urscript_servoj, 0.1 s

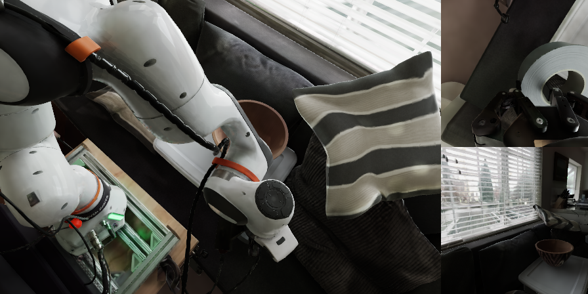R joints -12 23 -42 -141 31 156 -22, 242 -412 368, -3 -4 -100, 85 52 -4, 44. Camera 110 -396 1119, 34 30 -89, 66 -75 0
servoj([-0.2079, 0.3954, -0.7261, -2.4573, 0.5485, 2.7311, -0.3842])
rq_move(127)

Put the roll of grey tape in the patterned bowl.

servoj([-0.0569, 0.2898, -0.7893, -2.5256, 0.4667, 2.6910, -0.2252])
rq_move(245)
